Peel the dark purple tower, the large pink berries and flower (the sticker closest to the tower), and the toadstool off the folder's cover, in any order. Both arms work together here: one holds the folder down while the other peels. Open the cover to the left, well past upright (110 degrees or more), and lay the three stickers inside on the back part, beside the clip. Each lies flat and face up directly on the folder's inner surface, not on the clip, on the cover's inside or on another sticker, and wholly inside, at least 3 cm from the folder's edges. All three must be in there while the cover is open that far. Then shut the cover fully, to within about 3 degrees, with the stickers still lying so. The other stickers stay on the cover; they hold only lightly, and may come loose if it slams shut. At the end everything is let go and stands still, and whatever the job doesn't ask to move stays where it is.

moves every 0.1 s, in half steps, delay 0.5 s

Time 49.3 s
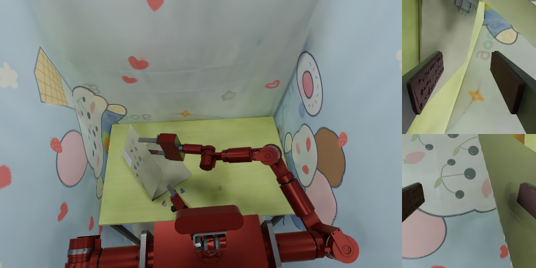C557 R429741392403517517517599497094e562699359 L458788359445527579467406509046e443780268

R496496500
R498496500
R498496498
R498494498
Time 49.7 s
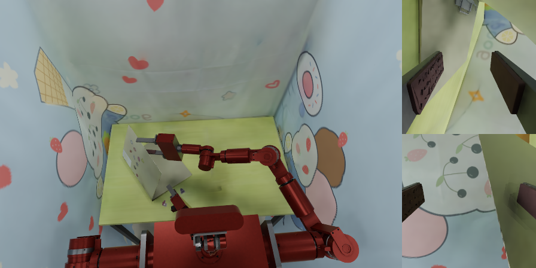C557 R428740392403516516516599498094e562701359 L458788359445527579467406509046e443780268

R498494498
R498496500
R498496500500500502500
R498496498
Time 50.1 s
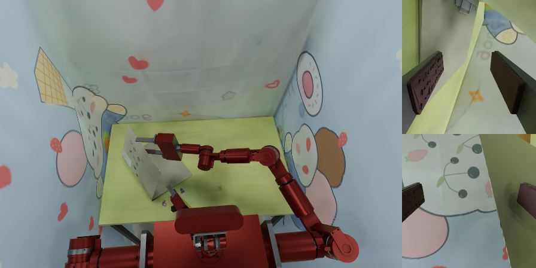C557 R427740392403516516516599498094e561701359 L458788359445527579467406509046e443780268

R498496498
R498496500
R498494500
R498494500502498502500
